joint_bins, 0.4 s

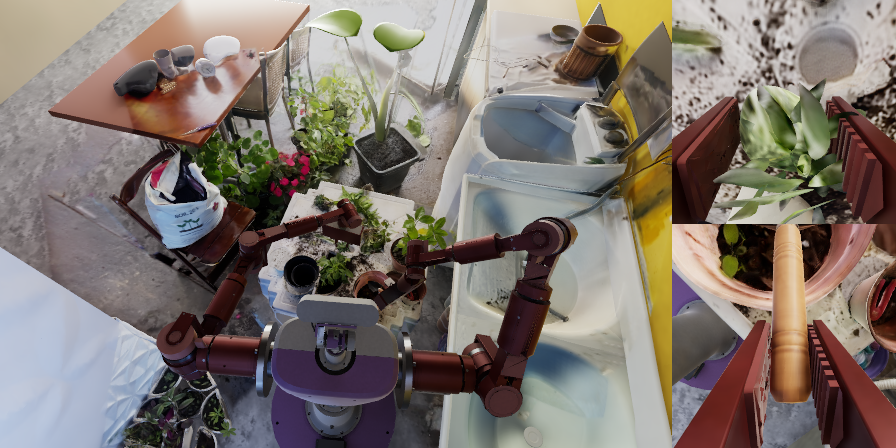R joints 47 84 -42 -120 116 38 50, 290 -179 195, 14 9 -99, 60 -80 1, 15. L joints 10 101 4 -49 -84 82 -45, 571 10 56, 0 0 -100, -25 -97 0, 40. Camera -193 -12 1383, 55 4 -84, 8 -100 1

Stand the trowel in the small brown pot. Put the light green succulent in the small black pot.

132 122 132 127 135 135 121 20 123 118 123 111 128 134 122 101
